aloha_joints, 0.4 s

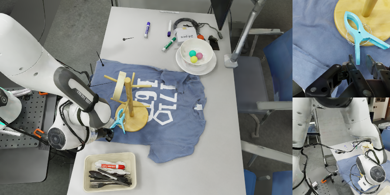R joints -10 29 -7 -137 92 150 31, 458 -97 52, 35 36 -86, 72 -70 -1, 30. Camera 597 -419 997, 4 44 -90, 100 -7 1
[-0.167, 0.505, -0.130, -2.399, 1.608, 2.618, 0.536, 0.34]

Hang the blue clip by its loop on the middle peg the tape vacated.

[-0.162, 0.567, -0.112, -2.355, 1.653, 2.630, 0.505, 0.34]
